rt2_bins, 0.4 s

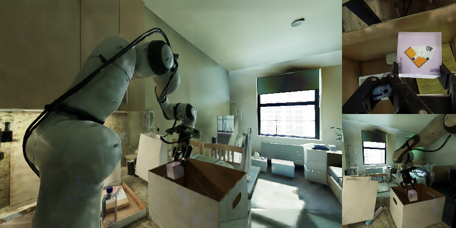R 490 61 291, -56 -6 -83, 25 94 -24, 57. Camera -105 -336 541, 80 59 1, 59 -80 -1

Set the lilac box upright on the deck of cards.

0 124 169 147 131 124 107 206
